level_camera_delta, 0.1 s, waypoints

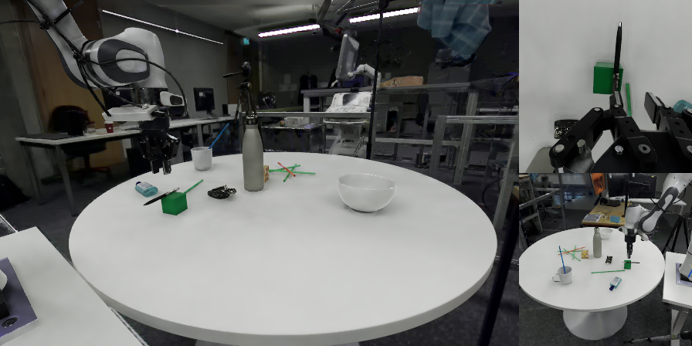R -280 182 687, 0 100 0, -94 1 35, 35. Camera 304, -1 28 96, 100 3 0

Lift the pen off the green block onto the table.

R499496451501504500499
